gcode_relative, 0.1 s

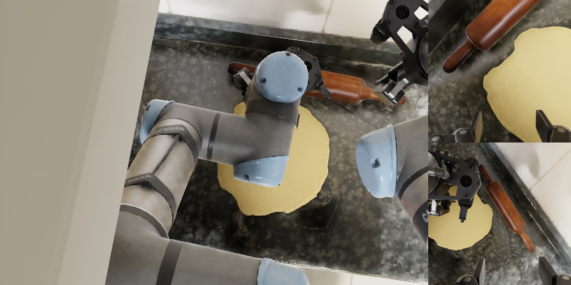R 401 -412 387, 31 1 -95, 42 -90 13, 60. L 499 -241 150, 20 -3 -98, -95 -27 -18, 61. Camera 118 12 1336, 29 -12 -95, -39 -92 0

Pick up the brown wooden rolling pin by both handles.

T1 G91 G1 X0.5 Y-2.2 Z-5.4 A-0.4 B0.1 C0.6 S59.6
T2 G91 G1 X2.2 Y-0.2 Z-0.8 A0.0 B-0.3 C-1.1 S60.5
